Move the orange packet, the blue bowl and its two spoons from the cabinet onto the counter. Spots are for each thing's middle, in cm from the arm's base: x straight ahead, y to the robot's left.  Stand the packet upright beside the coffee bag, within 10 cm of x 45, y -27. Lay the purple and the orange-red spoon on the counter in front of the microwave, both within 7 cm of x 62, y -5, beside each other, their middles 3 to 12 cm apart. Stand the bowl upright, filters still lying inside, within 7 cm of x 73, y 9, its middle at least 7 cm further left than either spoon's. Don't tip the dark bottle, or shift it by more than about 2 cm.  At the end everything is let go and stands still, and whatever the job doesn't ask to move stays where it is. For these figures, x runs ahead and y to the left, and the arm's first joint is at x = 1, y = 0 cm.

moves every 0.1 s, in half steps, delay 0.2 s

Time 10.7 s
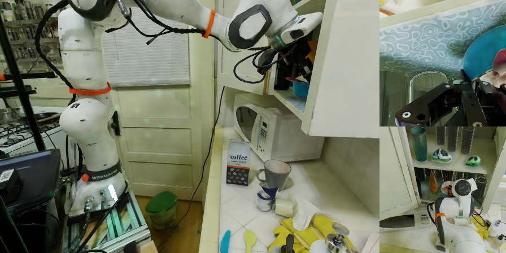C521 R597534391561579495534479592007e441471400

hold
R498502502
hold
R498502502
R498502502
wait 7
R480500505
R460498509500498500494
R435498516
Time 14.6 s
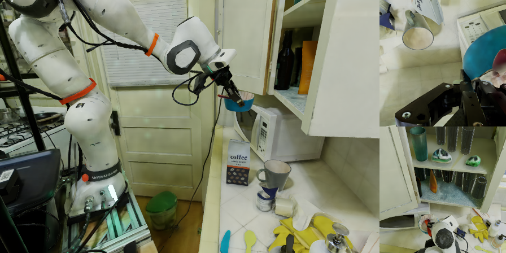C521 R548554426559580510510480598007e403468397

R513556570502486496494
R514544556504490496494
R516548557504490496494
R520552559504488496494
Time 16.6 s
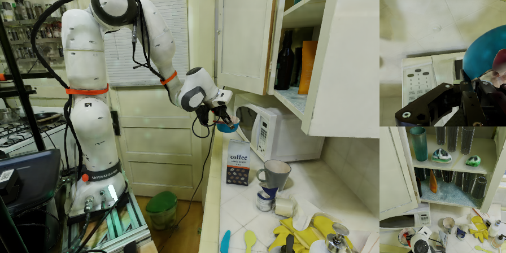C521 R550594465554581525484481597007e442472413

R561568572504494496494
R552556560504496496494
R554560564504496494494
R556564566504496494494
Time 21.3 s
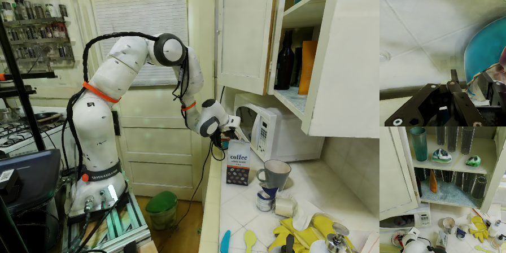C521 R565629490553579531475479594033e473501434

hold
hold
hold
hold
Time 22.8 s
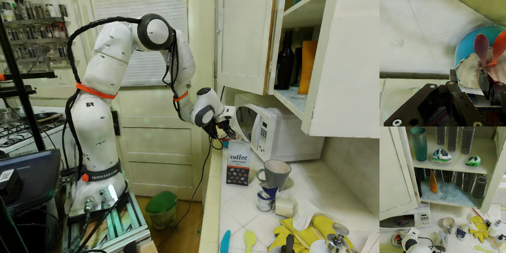C521 R554616486547582531462488592038e462487426

R459470481470460505506
R461468481470460505500
R463470483472462503507
R468470487474462503500
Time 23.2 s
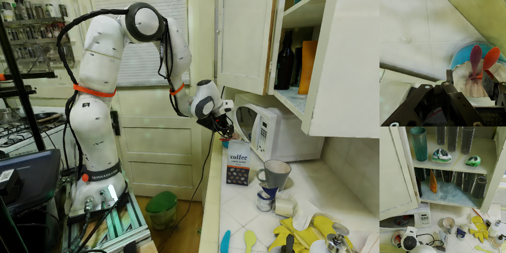C521 R547612483538589526442501581048e456481420

R474474489480470503500
R482480491484476503500
R490486494490486500500
R498492496494492500500
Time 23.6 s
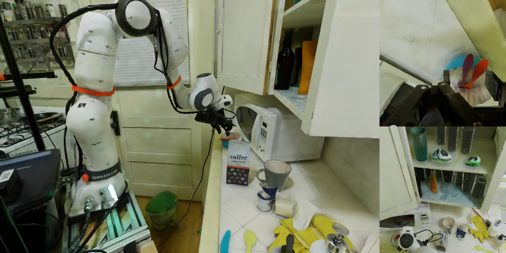C521 R542608481532592521429509570051e452477416

R502496500
R504496502
R506496504
R506496504
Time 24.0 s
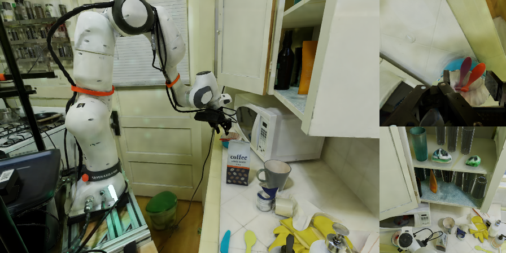C521 R541608480531593520427510567051e450476416

R506496504
R506496504
R506496504
R506498504
R506498502
R504500502
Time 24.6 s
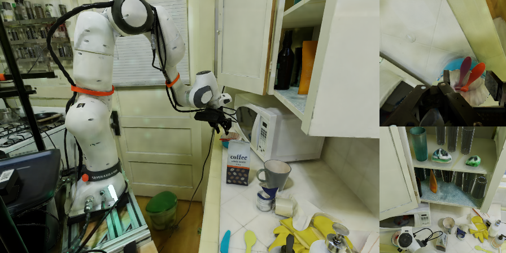C521 R541607480532593520426511567051e450476416

hold
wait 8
R496520500502502500491
R492538498502502500491
R486560499502502500480
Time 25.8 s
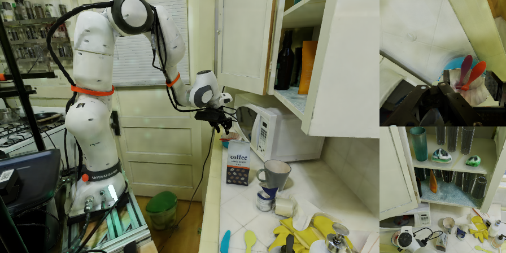C521 R541607480532593520426511567049e451477416

R484572499504502500487
R488570506504502498484
R494562512506502498494
R507544520506502496494
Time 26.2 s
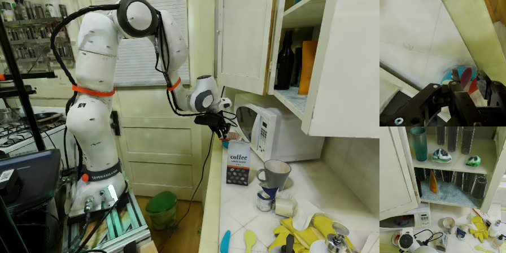C521 R540614479530594519426510566029e454479417

R517528527506502496500
R527518531504502496500
R531512533504504494500
R527512529504504496500
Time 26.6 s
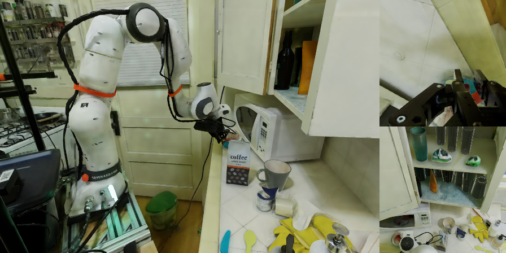C521 R540621481529594520426509566023e459482420

R521512525
R515508517
R510506512
R506502510
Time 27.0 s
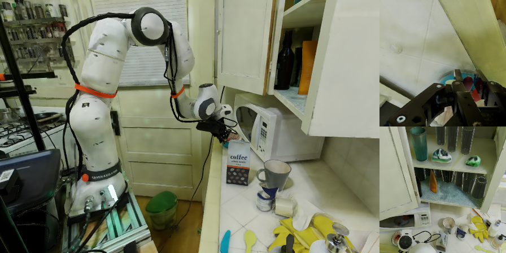C521 R543623484530593520426509567023e461484422

R504502508
R504502508
R502502506
R502502506502502496478
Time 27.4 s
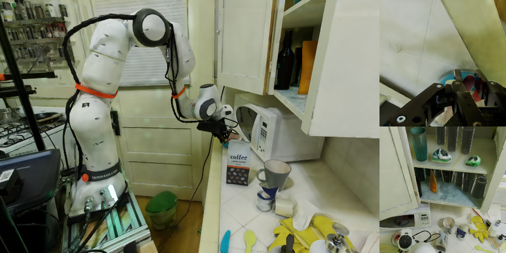C521 R543623484530593520426509567023e461485422

R502500504502500496478
R502500504502500498481
R502500502502500498490
R502500500500500500490
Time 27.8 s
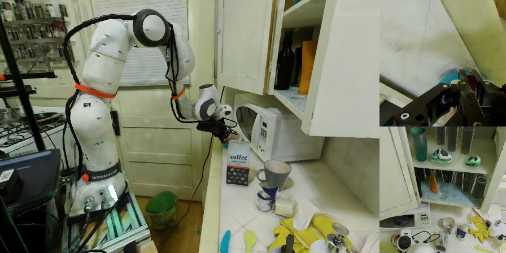C521 R543623485531593520427510567012e461485424

R500500500500500500490
hold
hold
hold
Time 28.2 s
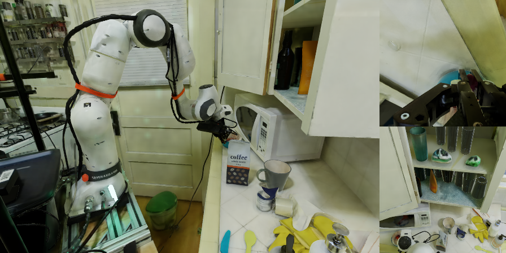C521 R544623485531593521427510568012e461485423

hold
R498486498
R496472496
R492450492
R488428488
R483422483
R477426475
R473448471496498504490
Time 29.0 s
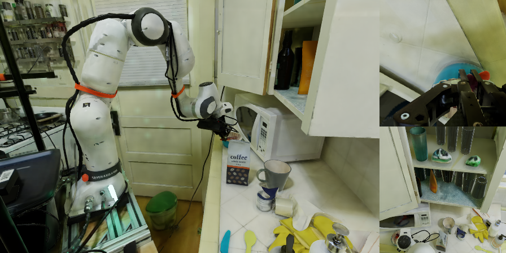C521 R545618487533592522427510568012e460484422

R471470473494498504490
R471486475494498504490
R473494477494498506490
R475496479496498506490
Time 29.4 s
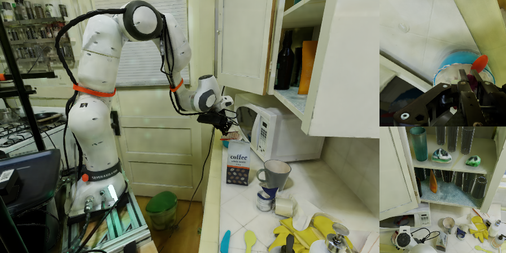C521 R545611486534591522427510568012e456480419

R477494481496498504490
R481492483
R486492487
R492492492
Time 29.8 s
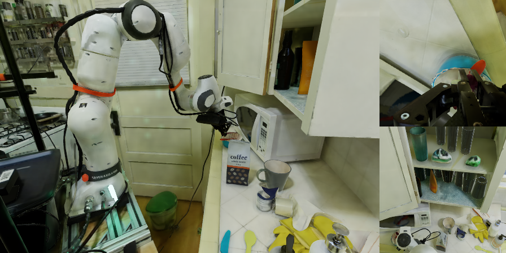C521 R543611484532592521427510567012e455479418

R496496498
hold
R504502502
R504504504
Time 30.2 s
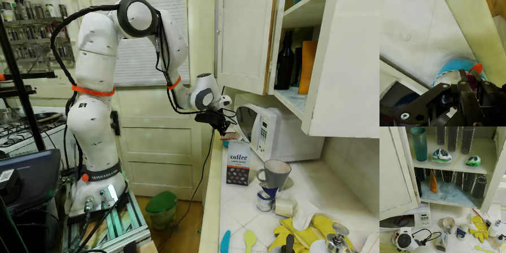C521 R541610483532593521427510567012e453478417

R504504504
R504504504
R504504504
R504504504
R504504504
R504504504
R504506500504506500490
R504506496506512500490
R504510488512524498490
R503512480518534495490
R497514474524542493490
R491516472526546491490
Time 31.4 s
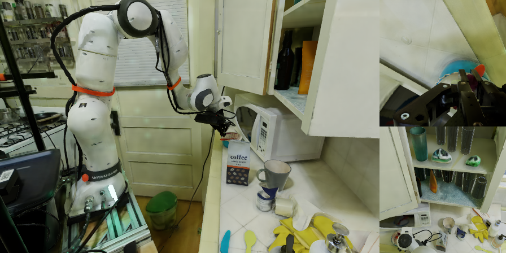C521 R542611481532592521431508572012e453478418

R489516472528546491490
R487514472528548491490
R491520474530548493490
R495526472530548493490
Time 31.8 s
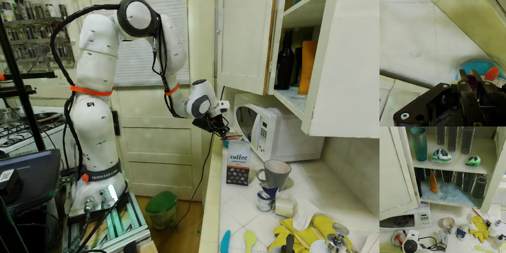C521 R542614476540589523449501586012e452479422

R501540476526542493490
R507554478522536493490
R508542488514524494490
R510542496510516496490
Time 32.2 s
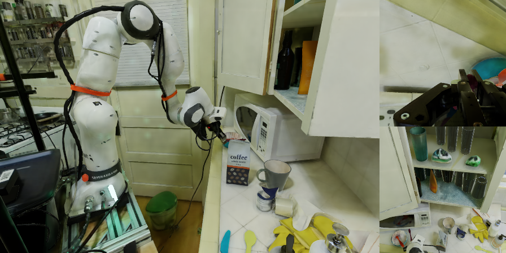C521 R542618472547585524469491595012e453481427

R514538501506510496490
R518534507506508496490
R520528509506506494490
R520524511506504494490
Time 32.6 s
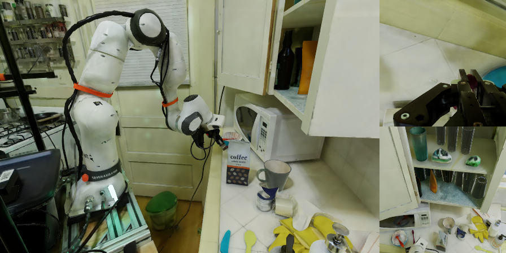C521 R542625470549584523476488596012e458486432

R518522511506502494490
R518518511504502496490
R518518509504502496490
R518516509506502496490
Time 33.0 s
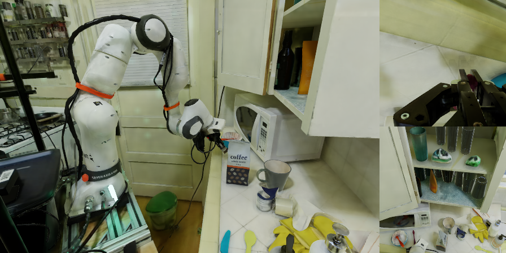C521 R543630470550584522477488597012e461490434

R518516509506502496490
R516512509506502496490
R512506510506502496490
R510500512506502496523
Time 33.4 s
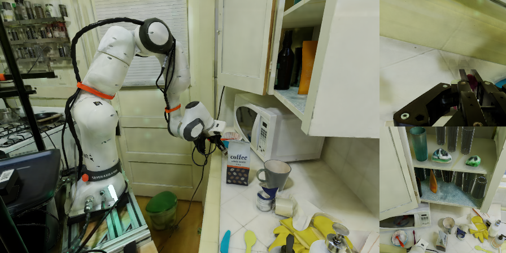C521 R544632470550584522477488597012e462492435

R510498512506502496523
R508496512506502496522
R508496512506502496512
R506498510
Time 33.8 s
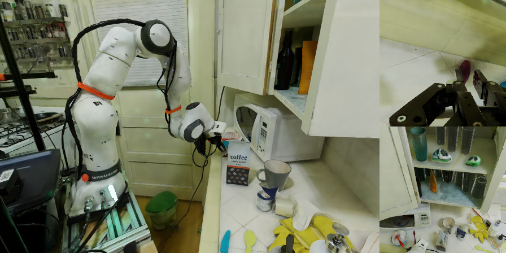C521 R544633470551583522478488597026e463493436

R504500506
R502500504
hold
hold
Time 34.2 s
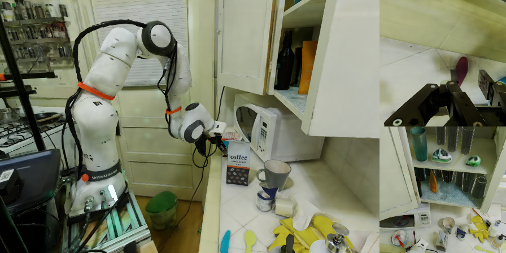C521 R545632471552582523478486597034e463494436

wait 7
R498482500
R498466500
R498434508498494502500
R499408514494490504500
R497406530486480508500
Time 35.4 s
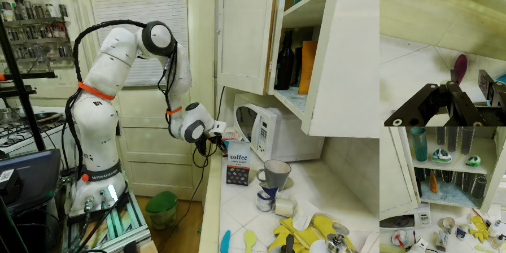C521 R546631472553581524478486597034e463493436

R498410544480470511500
R498434558476462511500
R500456564474458511500
R506474560474458511500
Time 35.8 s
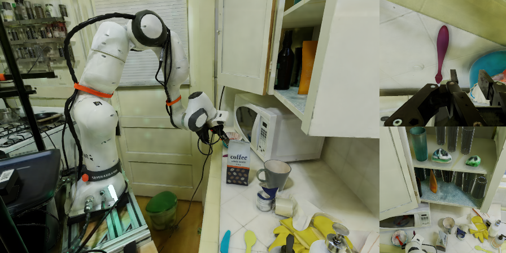C521 R547620478549583526469489595034e458486431

R510486554476460511500
R512490542478468509500
R511494534480472507500
R509498528482476507500
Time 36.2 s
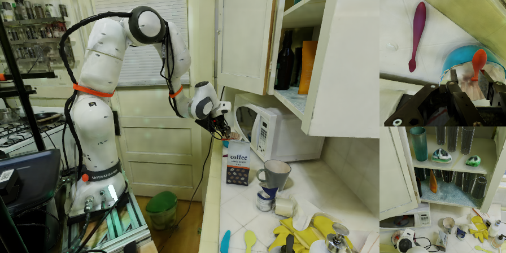C521 R547615490539588526451496587034e457484426

R507504526486478506500
R507506522488482506500
R509508516488484504500
R506508514488486504500
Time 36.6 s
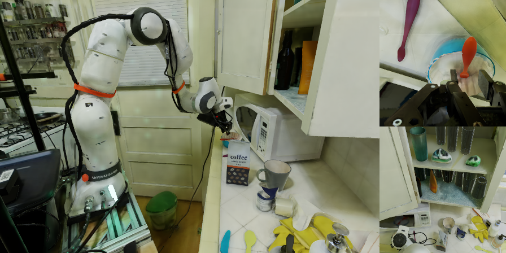C521 R548613495535590525443500582034e459484425

R506508514488486504500
R504506514488486506500
R504506510490488504500
R504506504492492504500
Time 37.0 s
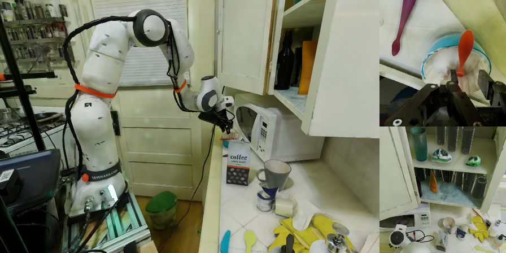C521 R549613498533591524439502579034e460485425

R504508498494494504500
R502508496494494504500
R500508494494496504500
R500508494494496504500
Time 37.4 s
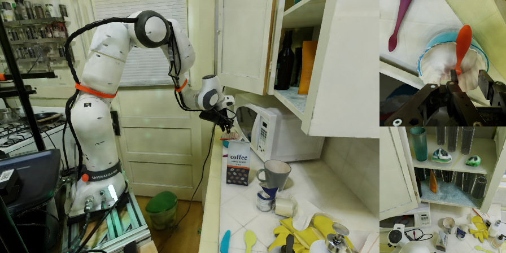C521 R549613499532592524436502577034e460485425

R500506496496498502500
hold
hold
hold
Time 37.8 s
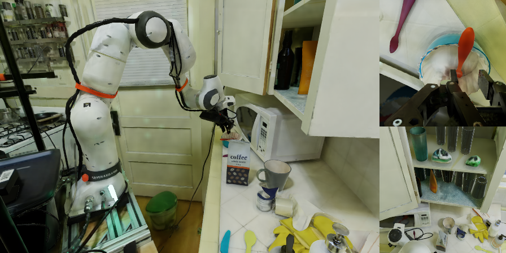C521 R549614498531592522435503576034e461486425

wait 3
R504514504
R510530510
R516546513
R521556517
